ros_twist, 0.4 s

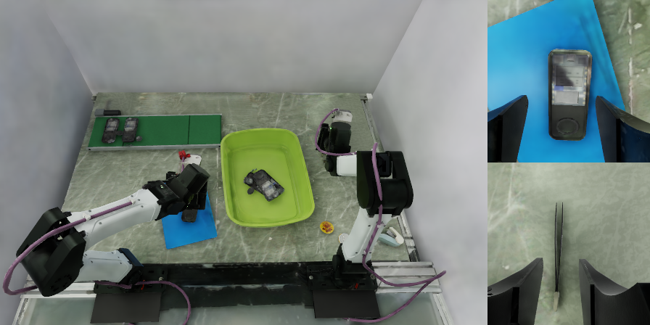R 470 -331 49, 87 -16 -46, -18 -98 0, 34. L 235 151 69, 63 -2 -78, -9 -99 -5, 67. Camera -184 8 942, 53 -3 -85, -2 -100 2

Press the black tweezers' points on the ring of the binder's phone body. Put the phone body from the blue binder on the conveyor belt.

right_twist: {linear: {x: -0.002, y: 0.006, z: -0.051}, angular: {x: 0.00, y: 0.00, z: -0.01}}
right_gripper: {position: 0.034}
left_twist: {linear: {x: 0.014, y: -0.012, z: -0.058}, angular: {x: 0.01, y: 0.01, z: -0.03}}
left_gripper: {position: 0.068}
